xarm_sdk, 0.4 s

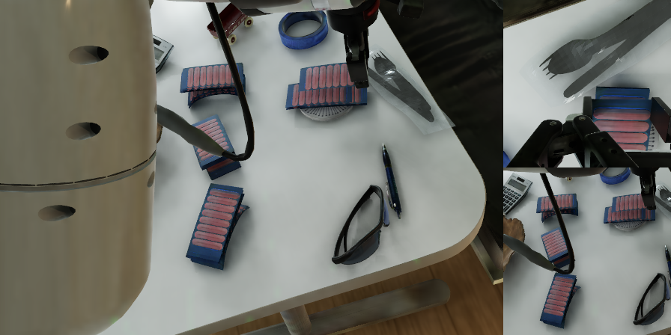R 634 -110 55, 1 -2 -100, -100 -8 -1, 56. Camera -17 -219 717, 54 31 -78, 18 -95 -25
arm.set_servo_cartesian([634.3, -110.1, 55.2, -179.3, -1.1, -85.4])
arm.set_gripper_position(542)

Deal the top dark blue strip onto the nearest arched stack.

arm.set_servo_cartesian([626.1, -107.0, 57.9, -180.1, -0.3, -85.5])
arm.set_gripper_position(430)
